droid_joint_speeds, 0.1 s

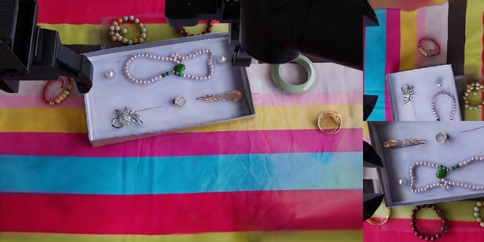R joints -93 -18 109 -77 -31 54 50, 559 -93 77, 12 0 -99, 99 0 12, 40. L joints -103 48 -109 -91 170 48 71, 446 210 156, 0 0 -100, -2 -100 0, 94. Camera 145 7 851, 34 0 -94, -1 -100 -1

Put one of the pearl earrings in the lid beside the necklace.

[-0.11, -0.20, 0.03, -0.26, 0.00, 0.03, 0.02, 0.51, 0.00, 0.00, 0.00, 0.00, 0.00, 0.00, 0.00, 0.00]
